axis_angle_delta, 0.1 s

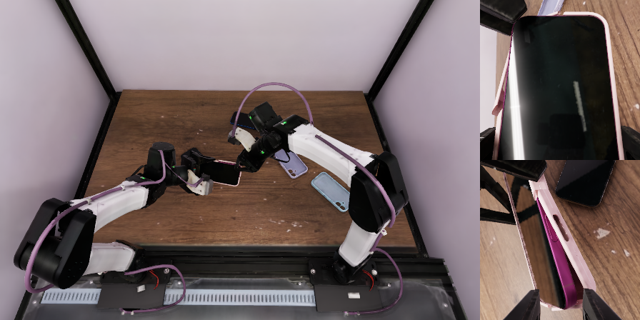R 287 2 144, 3 57 -82, 85 -44 -28, 25. L 283 98 114, 42 -76 -49, -63 15 -77, 75. Camera -148 4 845, 54 0 -84, 1 -100 1

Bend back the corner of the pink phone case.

right position: 0.5 0.1 -0.5; rotation: 0.13 -0.69 -0.72 0.3; gripper: 2.6
left position: 0.0 -0.1 0.2; rotation: -0.67 -0.70 -0.26 0.7; gripper: 5.8
